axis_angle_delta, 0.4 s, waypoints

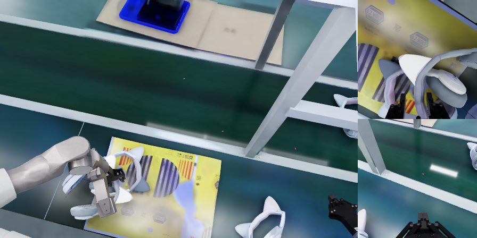R 366 -425 142, 75 35 -56, 41 -91 -2, 0. L 262 286 107, -2 -15 -99, -52 85 -12, 36. Camera 105 25 1091, 41 10 -91, 23 -97 0

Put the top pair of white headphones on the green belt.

left position: -0.2 -0.2 -1.8; rotation: 0.18 0.71 -0.68 0.7; gripper: 0.0
